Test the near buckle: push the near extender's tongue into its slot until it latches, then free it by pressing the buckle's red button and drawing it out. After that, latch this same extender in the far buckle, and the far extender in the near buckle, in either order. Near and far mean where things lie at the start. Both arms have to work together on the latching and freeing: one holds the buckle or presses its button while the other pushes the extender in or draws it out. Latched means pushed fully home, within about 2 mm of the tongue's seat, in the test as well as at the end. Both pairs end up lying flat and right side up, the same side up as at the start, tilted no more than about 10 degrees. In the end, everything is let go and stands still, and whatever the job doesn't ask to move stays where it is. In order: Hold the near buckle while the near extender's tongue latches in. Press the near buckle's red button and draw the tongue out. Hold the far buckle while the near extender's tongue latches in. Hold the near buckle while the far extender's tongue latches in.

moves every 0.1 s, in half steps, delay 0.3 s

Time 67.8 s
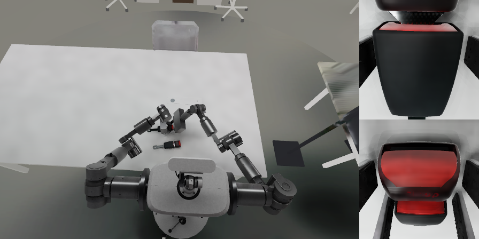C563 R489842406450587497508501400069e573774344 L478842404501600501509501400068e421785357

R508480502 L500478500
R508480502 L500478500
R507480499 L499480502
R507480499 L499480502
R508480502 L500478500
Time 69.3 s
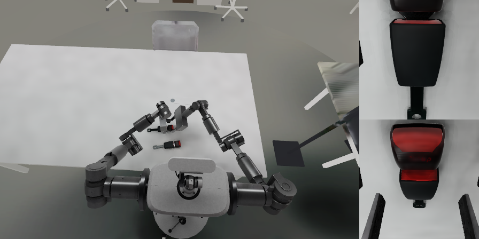C563 R492831405450587497508501400094e577774345 L478832404501600501508501400094e422782359

hold
hold
hold
hold
hold
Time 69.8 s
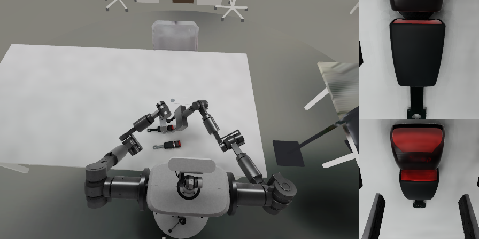C563 R492831405450587497508501400094e577774345 L478832404501600501509501400094e422782359

hold
hold
hold
hold
hold
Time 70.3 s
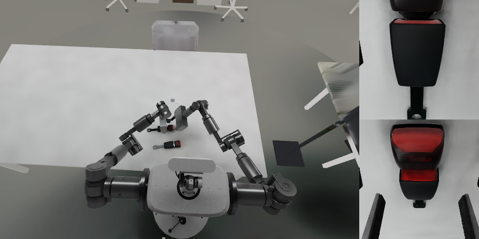C563 R492831405450587497508501400094e577774345 L478832404501600501509501400094e422782359

done
